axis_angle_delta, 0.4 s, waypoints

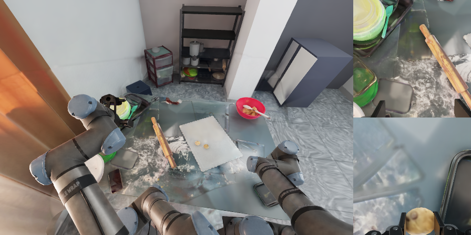R 316 -465 76, 0 0 -100, -86 -52 0, 38. L 373 350 426, 47 2 -88, 1 -100 -1, 87. Camera -71 48 992, 67 4 -74, 5 -100 0

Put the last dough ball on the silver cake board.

right position: 11.5 15.7 0.0; rotation: 0.00 0.00 1.00 28.9; gripper: 3.9
